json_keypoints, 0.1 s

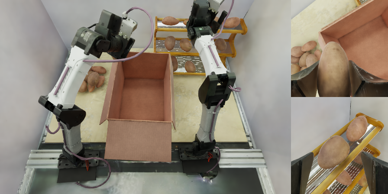R 575 -401 367, 63 -77 -7, -77 -63 -5, 88. L 398 58 338, 67 -27 -69, -54 -81 -21, 50. Camera -122 -17 859, 48 -4 -88, -6 -100 1
{"right": {"points": [499.5, -308.6, 375.2, 617.4, -366.9, 369.2, 533.5, -435.4, 364.2]}, "left": {"points": [316.8, 90.8, 419.8, 378.7, 29.6, 330.2, 416.7, 86.1, 344.9]}}

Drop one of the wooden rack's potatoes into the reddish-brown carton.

{"right": {"points": [499.5, -308.6, 375.3, 617.4, -366.9, 369.1, 533.5, -435.4, 364.2]}, "left": {"points": [322.4, 79.3, 416.2, 397.3, 32.5, 333.8, 412.2, 55.3, 339.1]}}
